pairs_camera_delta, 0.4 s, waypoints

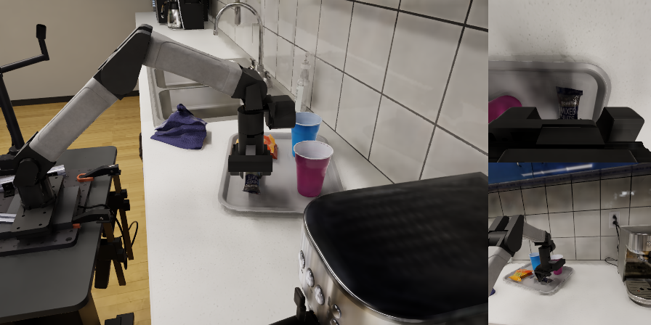R 19 29 911, 2 86 52, -100 0 4, 39. Camera 524, 0 -86 -50

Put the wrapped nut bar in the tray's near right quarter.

position x=+3 y=+15 z=+4 rotation rx=-0.4 ry=+0.8 rz=+0.9 grip=-39
